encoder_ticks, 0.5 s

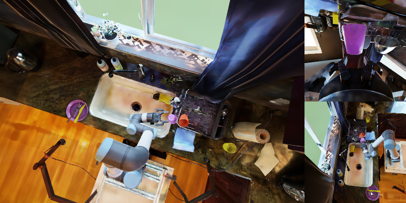R joints -183 -62 132 -112 -209 -47, 488 -106 148, 32 -89 33, 95 29 -13, 57. Camera 396 -20 1271, 15 5 -99, 30 -95 0
-32,1346,3544,769,-332,1518,57

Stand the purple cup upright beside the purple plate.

-62,1384,3544,766,-355,1558,85
